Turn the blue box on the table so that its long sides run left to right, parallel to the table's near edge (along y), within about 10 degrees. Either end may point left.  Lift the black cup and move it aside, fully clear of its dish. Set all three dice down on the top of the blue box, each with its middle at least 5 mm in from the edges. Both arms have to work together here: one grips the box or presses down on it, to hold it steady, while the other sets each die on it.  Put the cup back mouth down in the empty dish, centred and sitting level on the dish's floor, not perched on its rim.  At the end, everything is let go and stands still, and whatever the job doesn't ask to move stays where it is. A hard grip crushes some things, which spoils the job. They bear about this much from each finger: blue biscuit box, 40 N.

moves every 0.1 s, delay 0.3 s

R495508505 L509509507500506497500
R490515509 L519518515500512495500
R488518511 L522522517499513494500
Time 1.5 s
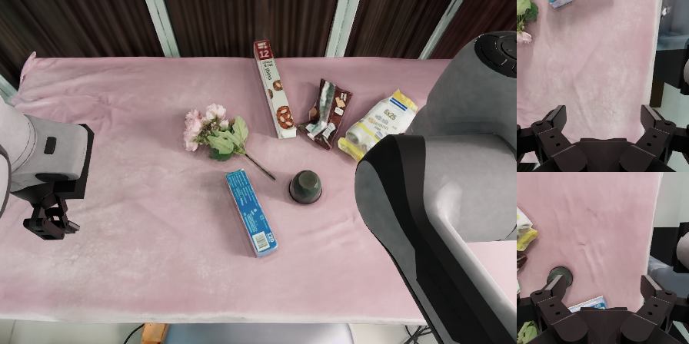C566 R553645302502600497503497400085e555556186 L424639301500600502503502400085e430557181

R484525514 L529529521498516492500
R480530516 L531533523497517491500
R480528515 L528530521497516492500
R479530515 L529530523497516491500
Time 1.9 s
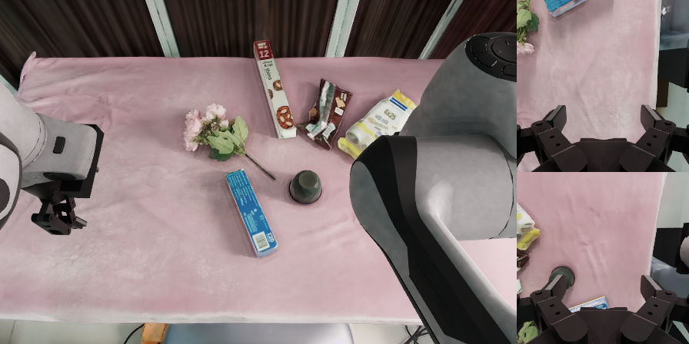C566 R552646304502600498504498400085e554555188 L428642304502600503494503400085e428556184

R478531516500502502500 L530529525497518491500
R480528515 L527525523497516492500
R480529515 L528527525496517492500
R479531516 L530529527496518492500
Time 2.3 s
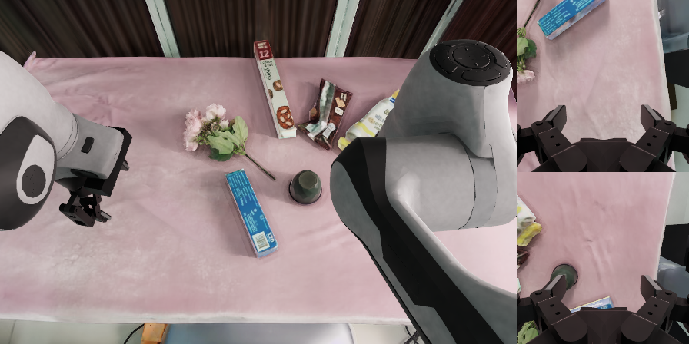C566 R548653308503600498504498400085e554553195 L435650309509600500478502402085e426552194

R481528514 L527526525496516492500
R479529515 L529528527496516492500
R478530517 L530530528495517492500
R480526516 L526527525496515493500
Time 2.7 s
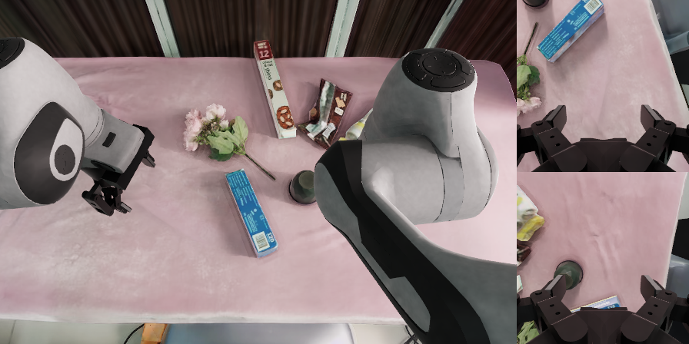C566 R544660312502600499504499400085e553550203 L443657314516599495462502407085e425549207

R478527518 L528529527495516494500
R477529519 L529531528495518493500
R479526518 L526528525495516494500
R478528518499501502500 L528530526494517494500
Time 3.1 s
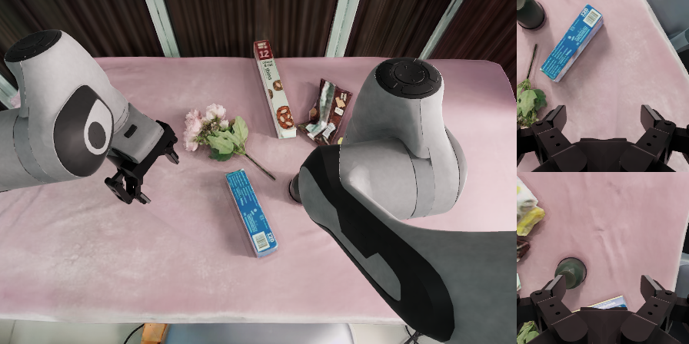C566 R540667316502600499504499400085e553549211 L451664320521597488448501414085e427549221

R478530519 L529531526493518494500
R480527518 L527527522493516494500
R478529518 L530528523492517494500
R477530519 L532529524491518494500
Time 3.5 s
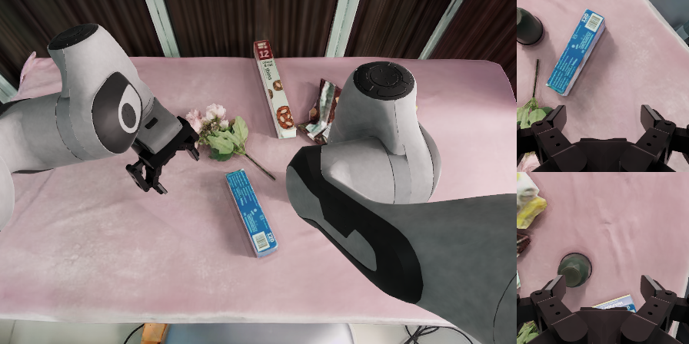C566 R535673320502600499505499400085e551548220 L458672327523596482435501424085e431550235

R479527518 L529526521492516494500
R480528518500502501500 L530527522491517494500
R481528518 L529527521491516495500
R483526517 L528525520491516495500
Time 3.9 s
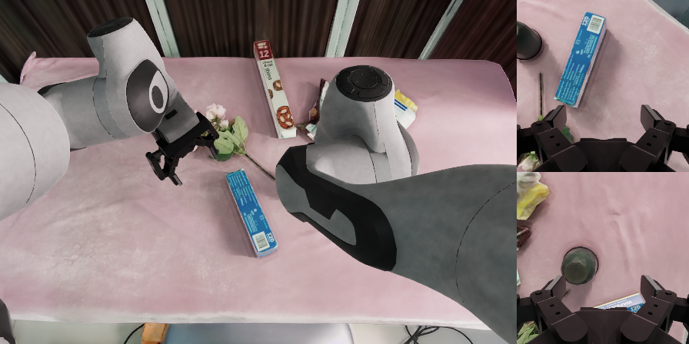C566 R530679324501600499505499400085e550549230 L465679333523594473424501435085e436555249

R486521513 L522520516493512496500
R488518512 L518517514494510497500
R490515511 L515514511494509497500
R491513510 L513512509494509498500
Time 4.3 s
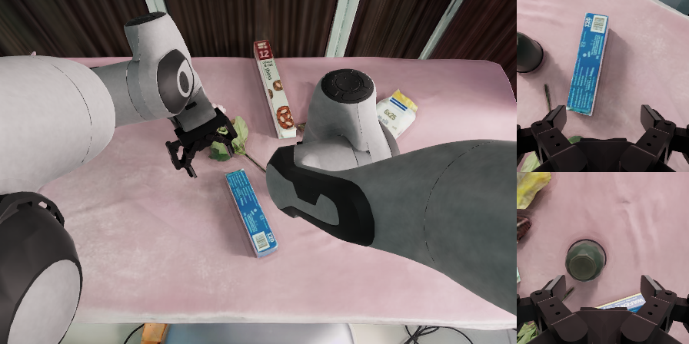C566 R526685327499600499504499400085e549550238 L472686338522591465415500447085e440562261

R492512509 L512510508495508498500
R493512507 L510510507495507498500
R493511507 L509510505496507499500
R494511506 L507509504496507499500
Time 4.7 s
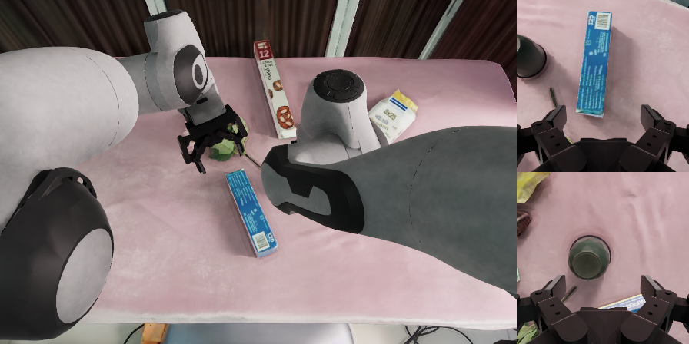C566 R524688330499600499504499400085e548552243 L476690341521589460411500454085e442567268

R493511506 L507509504496507500500
R494510506 L506508503496506500500
R494509505 L503506502496505500500
R495508505 L501505501497504501500
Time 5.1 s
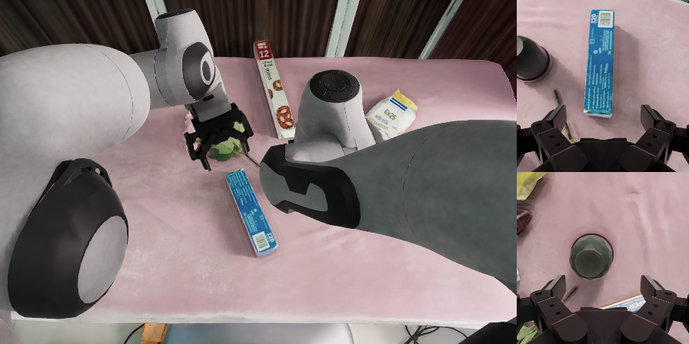C566 R523690331499600499504499400085e548552245 L479692343521588457409501458085e444570271

R496507504 L499503500497504501500
R496506504 L499502499497503501500
R496506503 L499502498498503501500
R497506503 L499502498498503501500
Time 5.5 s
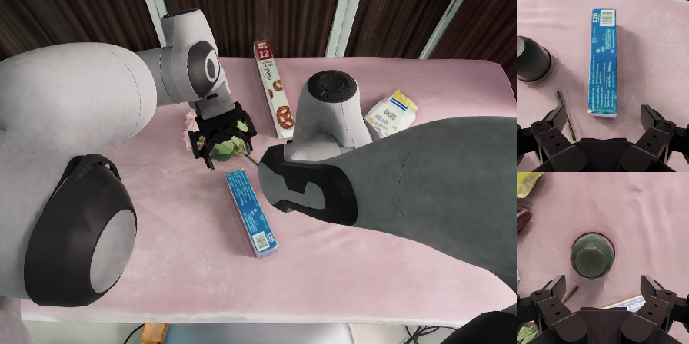C566 R523691331499600499504499400085e548553246 L480693344521587456408501460085e444572274

R498504502 L499502498498503501500
R499502501 L500502499
R500500501
hold
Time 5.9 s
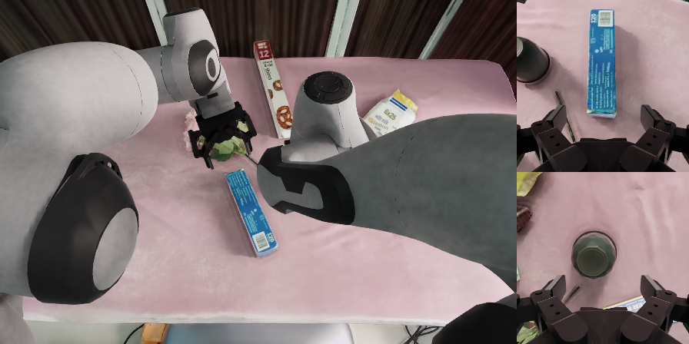C566 R522692332500600499503499400085e547553247 L480693344519587454408500461085e445573274

hold
hold
hold
hold
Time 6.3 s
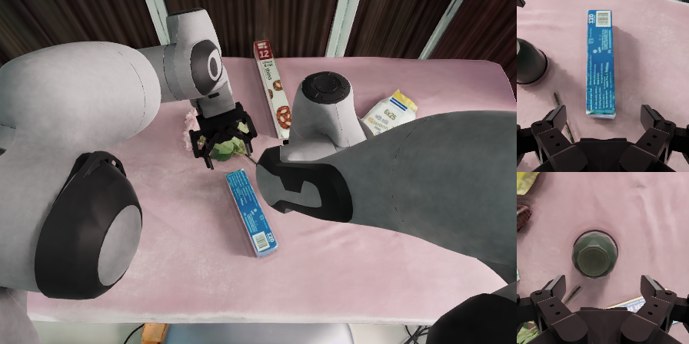C566 R521693332500600499503499400085e547554249 L480694344518586453407499463085e445574275

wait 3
R507512504 L502512498
R513525509 L504526497500499500500
R512526509 L504526497
R510535508 L507535494
R506540507 L509540493
R503539507 L509539491503498499500
R501536506 L509536489503498499500
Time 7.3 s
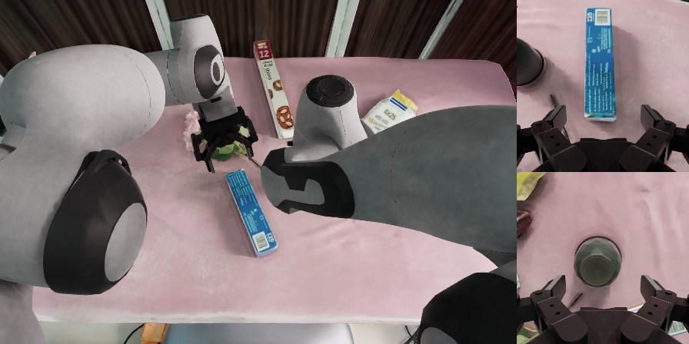C566 R524696333500600500502500400085e547555252 L480698343518586451407498463085e446576276

R500530506 L508529489503498498500
R499524506 L507523490502497498500
R499518505 L506517493502497498500
R499514505 L506514495503497498500
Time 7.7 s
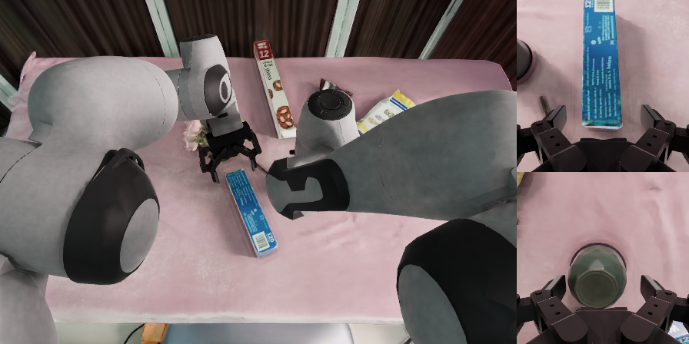C566 R525706334500600499503499400085e547559259 L482708340516586451407497464085e447579279

R499509504 L506510497503497498460
R499506504 L506507498503497497460
R499504504 L505505499503497497461
R499503504 L505505500503496497470
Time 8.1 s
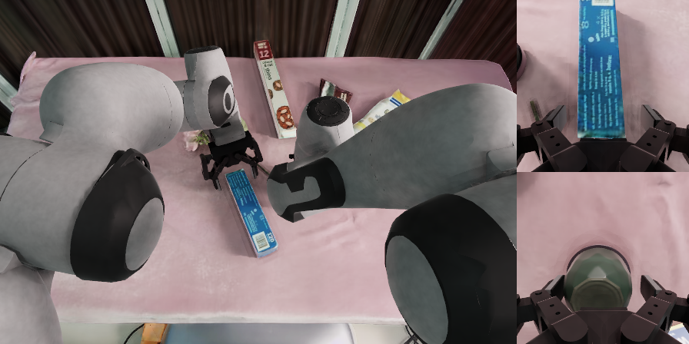C566 R525711334500600499503499400085e546561264 L482712338516586451407497464083e448580280

R500503504501500500460 L504504500502496497479
R500503503501500500460 L504504499502496498487
R500503501500500500460 L502503498502497498500
R500502500500500500460 L502503498
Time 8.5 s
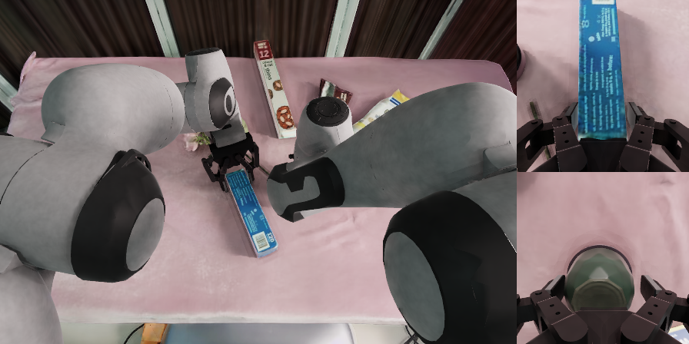C566 R525712335500600499503499400083e546561264 L483713337516586452407497464051e448580280

R500499498500500500460 L502499498
R501496496500500500460 L502495498
R501491495500500500460 L496492495500492500500
R501486494 L491489492500485500500
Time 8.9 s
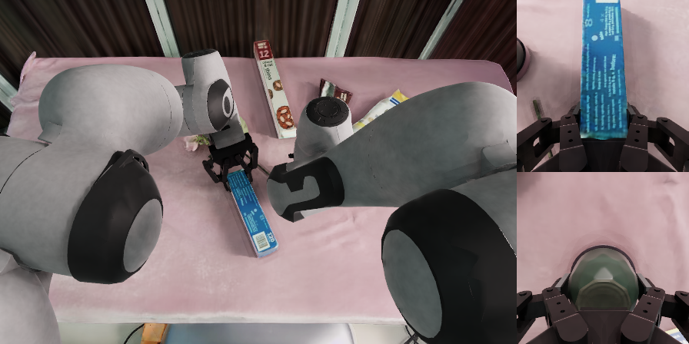C566 R525712335500600500503500400069e546562265 L483713338519586453408499462043e448580279

R501480494 L486489488499478500500
R501473493 L480489485499474501500
R504467483 L478489483499473501500
R507464472 L479489481499473502500
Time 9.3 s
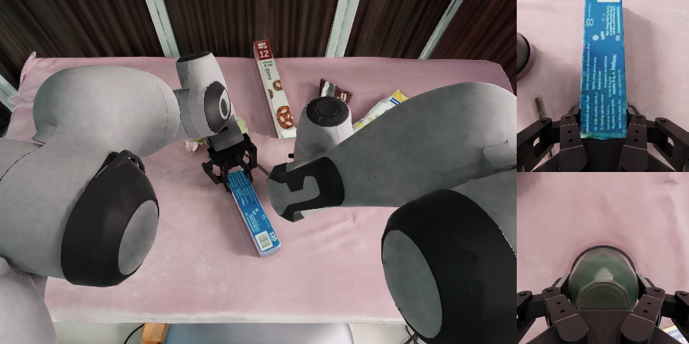C566 R525711335500600500503500400069e546561264 L483713337523587456411501455043e447578278

R511471457 L482489481498475502500
R514478445 L486489482498478502500
R517486439 L489488485499480501500
R518491437 L490488486499480501500
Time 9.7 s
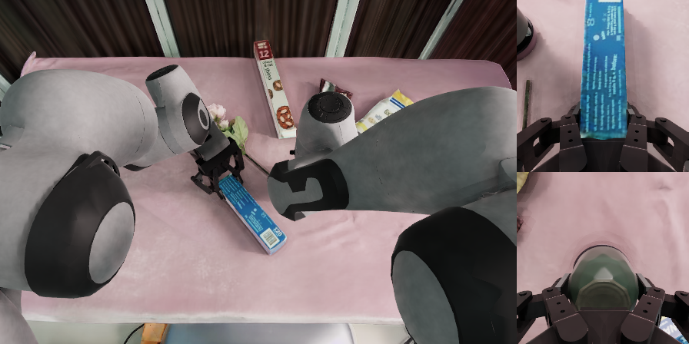C566 R526706335501600502503502400069e547559260 L478713334534587463425501434043e443573275

R518494439 L491488486499480501500
R517495446 L492488487499481500500
R515503455 L492488485499479500500
R513510462 L492488484499477500500
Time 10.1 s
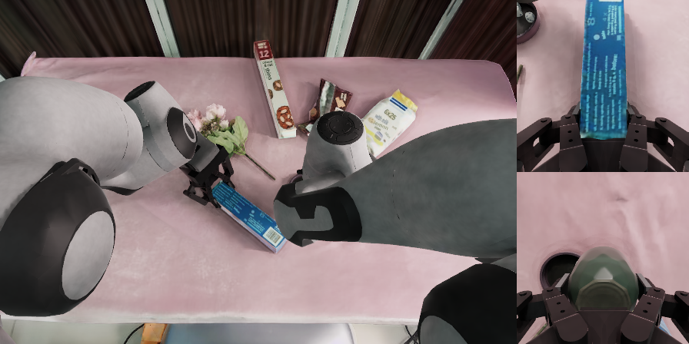C566 R529705321501600499502499400069e548554251 L474713329540587471440501420043e441569271

R510515474 L493488482499475500500
R508517482 L494488480499474500500
R506517490 L496487480499474499500
R505516494 L497487480499474499500
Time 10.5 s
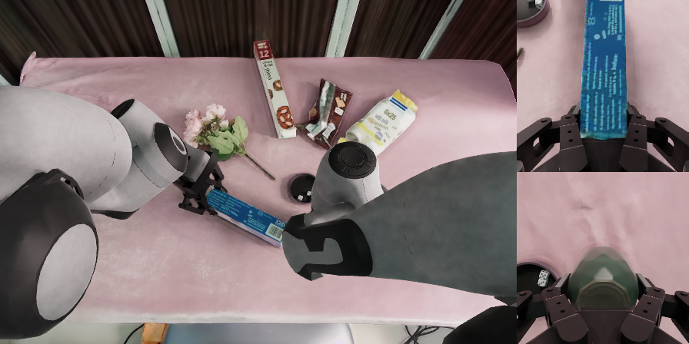C566 R532707309501600500502500400069e549553246 L471713325545587480458500409043e439565267

R505512496 L500487486499481499500
R505507497 L502488489499484499500
R504503498 L504490492500485498500
R503501499 L505491494500485498500
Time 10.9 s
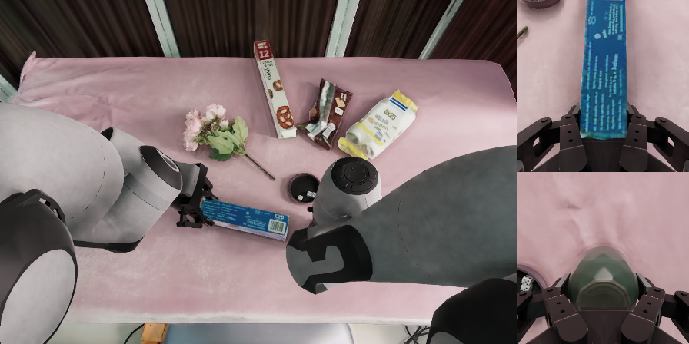C566 R533711306500600500503500400069e548554249 L468713319548587492483500401043e438562262

R503501498 L506491496500488498500
R503501498 L506493500500493497500
R503501498 L506496503501497497500
R503501498 L506497506501499497500
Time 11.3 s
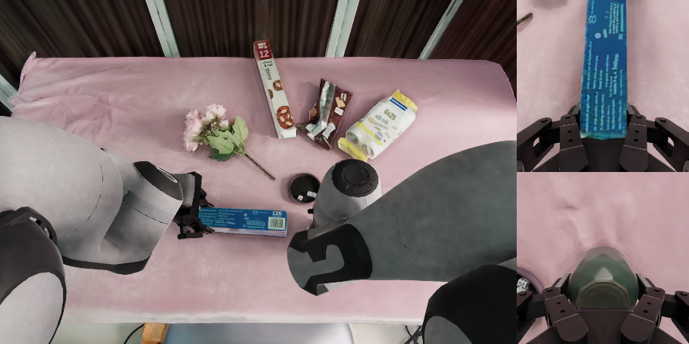C566 R533713306500600500503500400069e548554251 L467713315548588499499499400043e438560258

R503501498 L506499506
R502501497 L507501506
R500501497 L507501506
R500501497 L507501506
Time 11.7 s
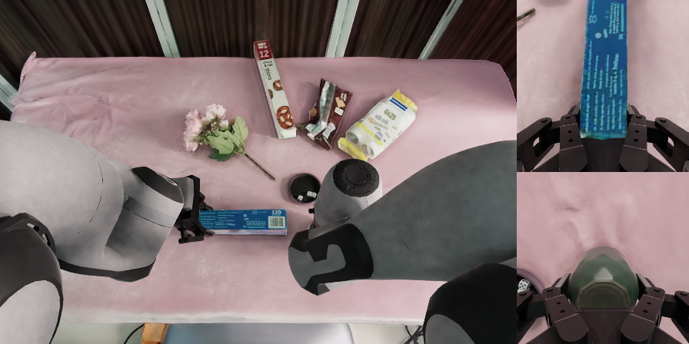C566 R534712306500600500503500400069e549554251 L467713314548588501504499400043e438559258

R499501497 L507501506
R499501497 L507501506
R499501497 L507501506
R499501497 L507501506
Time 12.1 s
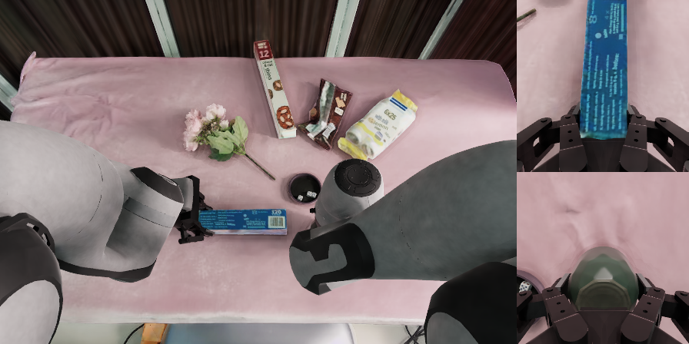C566 R534712307500600501503501400069e549554251 L467713314549587502504500400043e438559258

R499501497 L506501506
R499501497 L505501505
R499501497 L504500504
R499501497 L503500503
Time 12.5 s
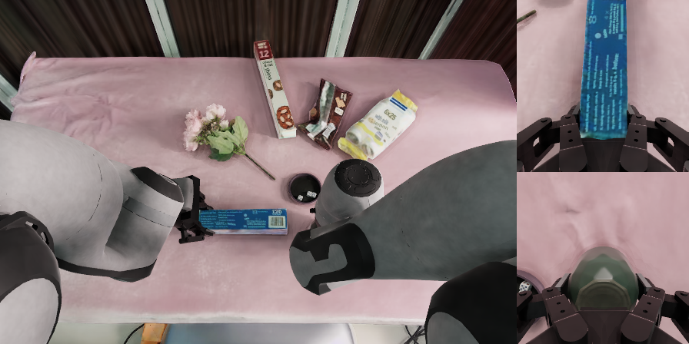C566 R534712306500600501503501400069e549554251 L467714314549587502504500400043e438560258

R500501497 L502500503
R500501497 L501500502
R500501497 L501499502
R500501497
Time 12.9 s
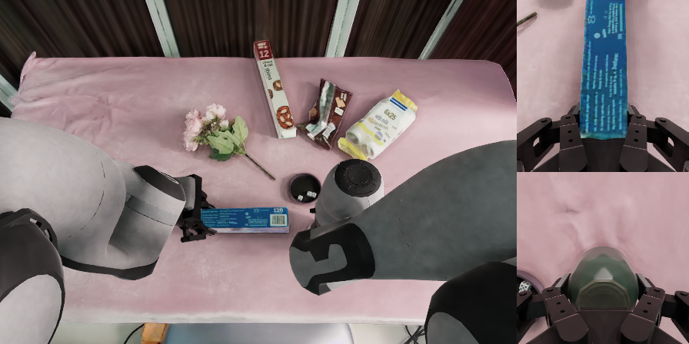C566 R534712306500600501503501400069e549554251 L468714315549587502503500400043e438560259

R500501497
R500501497
R500501497
R500501497
R500501497
R500501497
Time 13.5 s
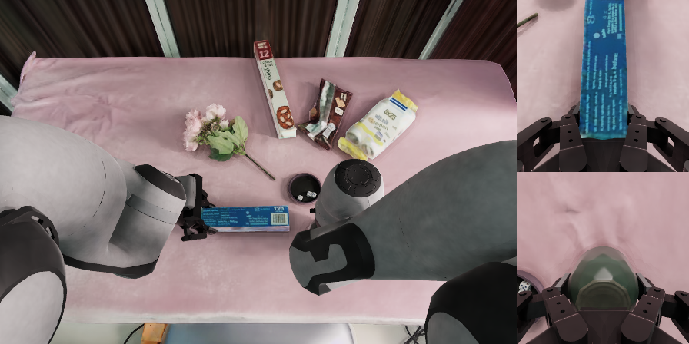C566 R534712306500600501503501400069e549554251 L468714315550587502503500400043e438560259

R500500497499500500516 L499500499
R500500497499500500516
R500500497499500500516 L499501499
R500499500500500500510 L499502499
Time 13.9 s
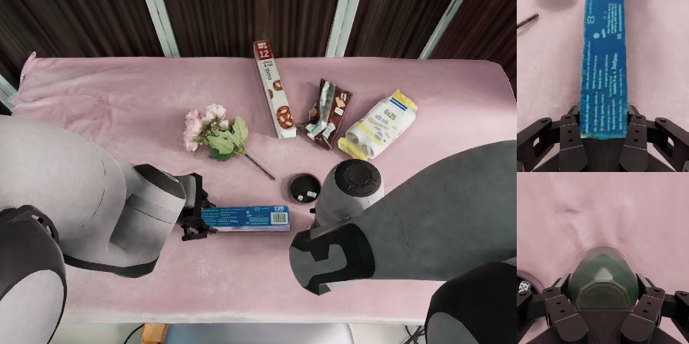C566 R534712306500600501503501400069e549554251 L468714315550587501503500400043e438560259

R500486505 L499502499
R500474507 L499502499
R499460510 L499502499
R499448510 L499502499
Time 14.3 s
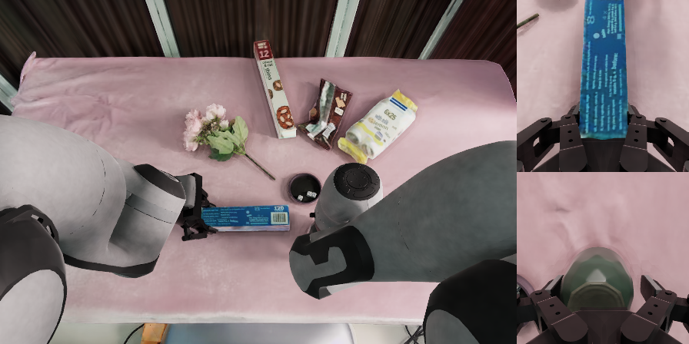C566 R534714304500600499503499400085e549554251 L468714315550587502504500400043e438560259

R499448510 L499502499
R495455521 L499502499
R491465531 L499502499
R490475533 L499502499
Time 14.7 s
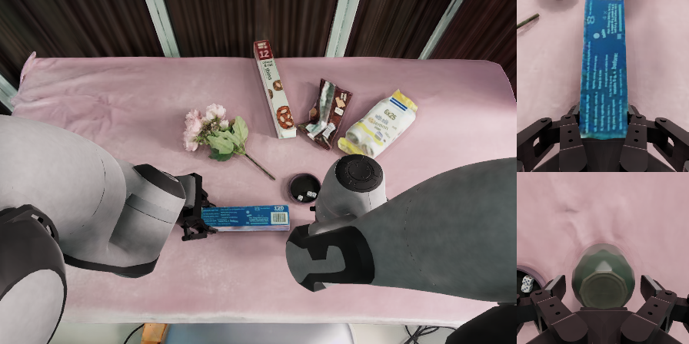C566 R534707306500600499503499400085e549552245 L468714315550586502504500400043e438560259

R488487539 L499502499
R488496539 L499502499
R488502538 L499502499
R490506533497500500500 L499502499
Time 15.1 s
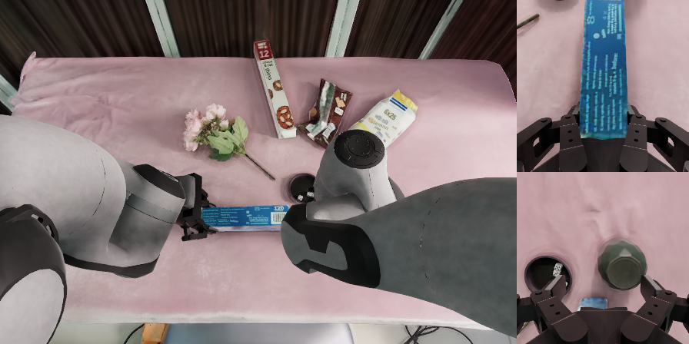C566 R532697313500600502503502400085e549550238 L468714315550586502504500400043e438560259

R491506529497500499500 L499502499
R493504526 L499502499
R494502523 L499502499
R496500520 L499502499
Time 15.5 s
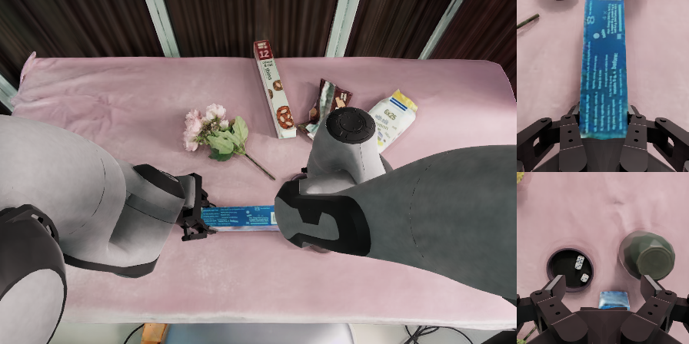C566 R529698322499600502504502400085e549552244 L468714315550586502504500400043e438560259

R497498518 L499502499
R497497516 L499502499
R498497516 L499502499
R498497516 L499502499
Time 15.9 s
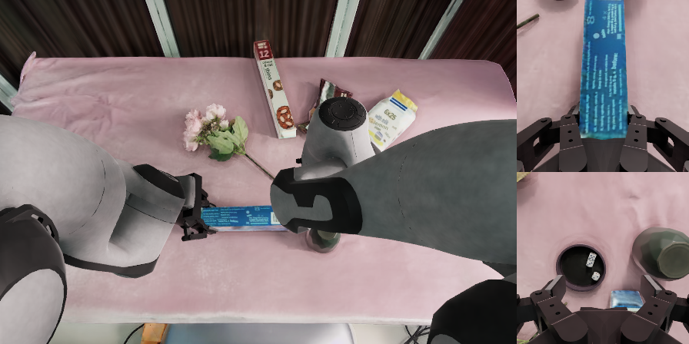C566 R527700327499600501505501400085e548554250 L468714315550586502504500400043e438560259

R498497514 L499502499
R499497511 L499502499
R500496508 L499502499
R501495507 L499502499
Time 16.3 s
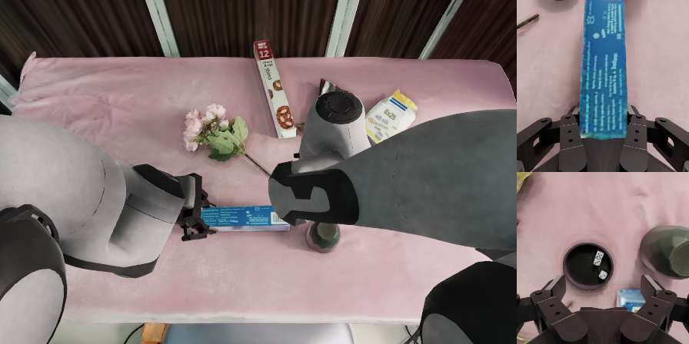C566 R526700330499600501505501400085e548555252 L468714315550586502503500400043e438560259

R501495506 L499502499
R501495506 L499502499
R501496504 L499502499
R500498501 L499502499
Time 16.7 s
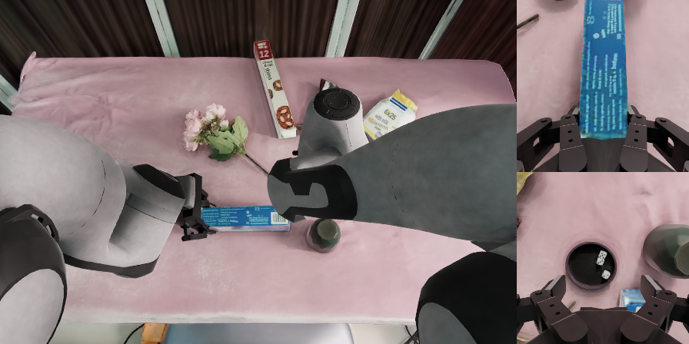C566 R526700331499600500505500400085e548555253 L468714315550586502503500400043e438560259

R500500499 L499502499
L499502499
R499501498 L499502499
L499502499
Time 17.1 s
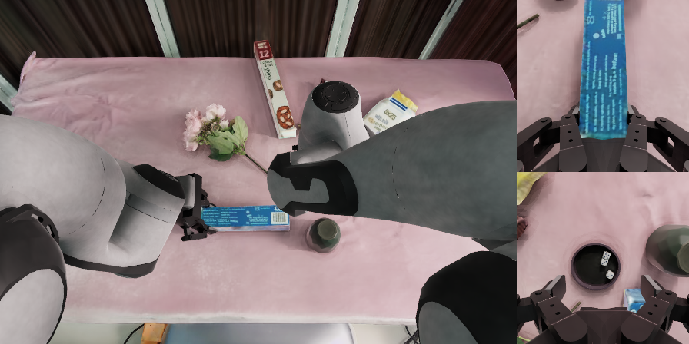C566 R526699333500600500503500400085e548555253 L468714315550586502503500400043e438560259

L499502499
L499502499
L499502499
L499502499
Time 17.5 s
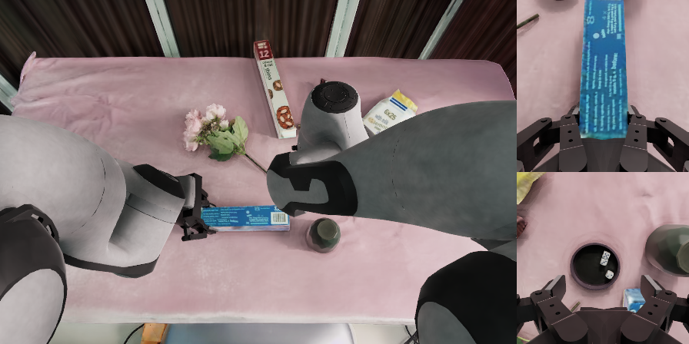C566 R526699333500600500503500400085e548555253 L468714315550586502503500400043e438560259

R498505503499492500481 L499502499
R495511507498484500481 L499502499
R493516512496477500485
R491519516495473500494
